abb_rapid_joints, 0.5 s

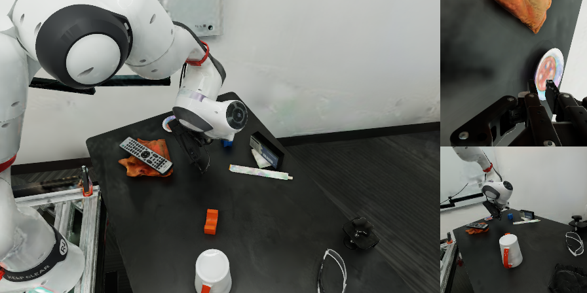R joints 17 30 14 -125 62 135 -53, 378 397 49, -35 64 -69, -35 59 72, 16. Camera 342 -359 784, 14 66 -74, 98 -20 0
MoveAbsJ [17.3,29.8,14.5,-125.2,62.2,135.3,-53.1], vmax, fine, tool0;
g_MoveTo 16.4;

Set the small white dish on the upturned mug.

MoveAbsJ [17.5,31.1,14.0,-122.8,61.1,133.7,-50.4], vmax, fine, tool0;
g_MoveTo 16.7;
